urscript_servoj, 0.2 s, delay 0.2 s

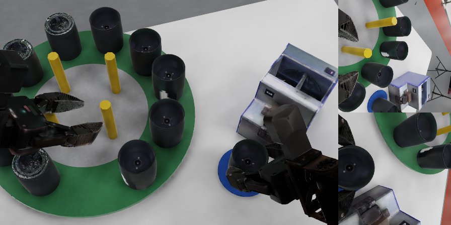R joints -4 -49 18 -127 -72 56 -32, 427 -192 70, 60 24 -77, 36 -93 0, 69. L joints -40 47 -39 -104 43 48 -32, 524 86 162, 34 -73 -60, -86 -50 11, 56. Camera 122 13 838, 49 -9 -87, -17 -98 0
servoj([-0.0695, -0.8590, 0.3093, -2.2101, -1.2487, 0.9824, -0.5554]) # right
rq_move(69) # right
servoj([-0.7045, 0.8128, -0.6862, -1.8211, 0.7545, 0.8328, -0.5576]) # left
rq_move(105) # left

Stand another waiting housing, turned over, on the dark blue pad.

servoj([-0.0710, -0.8577, 0.3182, -2.2045, -1.2336, 0.9774, -0.5446]) # right
rq_move(80) # right
servoj([-0.7706, 0.8186, -0.7675, -1.8295, 0.6423, 0.8182, -0.5902]) # left
rq_move(107) # left
